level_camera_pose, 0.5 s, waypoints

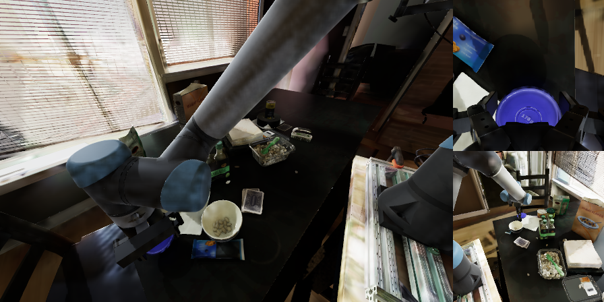R -189 420 167, 1 100 -1, -79 0 -62, 77. Camera 463, -2 59 80, 100 4 0
R453605292501600499421500438077

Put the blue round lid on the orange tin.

R436587321500600499421499438060
